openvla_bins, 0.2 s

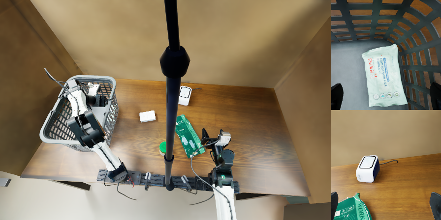R 262 118 868, -5 -81 58, 98 8 19, 102. L -399 -48 986, 25 6 97, 97 5 -25, 86. Camera 979, 1 -54 -84

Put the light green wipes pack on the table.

128 128 128 128 128 128 255 129 135 138 128 128 126 215
